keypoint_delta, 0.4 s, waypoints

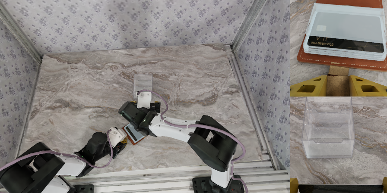R -13 817 399, 7 59 80, 100 -3 -6, 84. L -120 898 254, 59 61 54, 68 -1 -73, 20. Camera 913, -2 88 47, 100 2 0

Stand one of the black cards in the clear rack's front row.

R493492506499471515486477521 L500500500497501503503500496
